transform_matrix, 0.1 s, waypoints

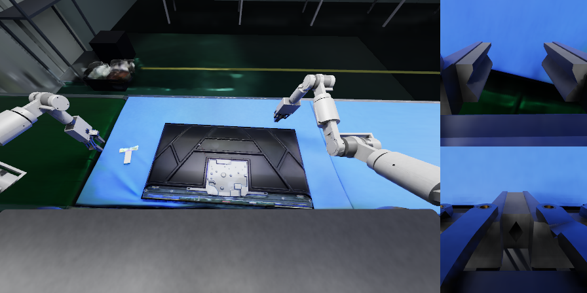R 753 -368 100, 24 3 -97, -6 -100 -5, 0. L 568 702 85, 0 0 -100, -98 -22 0, 46. Base. Camera 108 -1 841, 51 0 -86, 0 -100 0
right matrix: 0.970 -0.056 0.238 0.753 -0.066 -0.997 0.035 -0.368 0.235 -0.050 -0.971 0.100; gripper: 0.000
left matrix: 0.219 -0.976 0.003 0.568 -0.976 -0.219 0.000 0.702 0.001 -0.003 -1.000 0.085; gripper: 0.046
base: 0.000 0.000 0.000

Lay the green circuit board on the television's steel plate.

right matrix: 0.971 -0.052 0.234 0.753 -0.063 -0.997 0.036 -0.368 0.232 -0.050 -0.971 0.100
left matrix: 0.222 -0.975 0.005 0.568 -0.975 -0.222 -0.003 0.702 0.004 -0.004 -1.000 0.086; gripper: 0.045
base: 0.003 -0.019 0.000
